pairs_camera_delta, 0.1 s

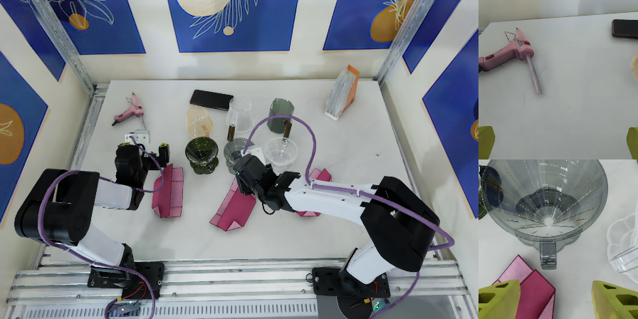R 39 46 869, -17 -18 97, 95 -28 12, 51. L -299 -46 932, -4 -60 80, 100 2 7, 93. Camera 851, -1 -52 -86

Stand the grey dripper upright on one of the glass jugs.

R: position x=-11 y=-7 z=+10 rotation rx=+0.4 ry=-3.4 rz=-1.5 grip=-1 | L: position x=+0 y=+0 z=+0
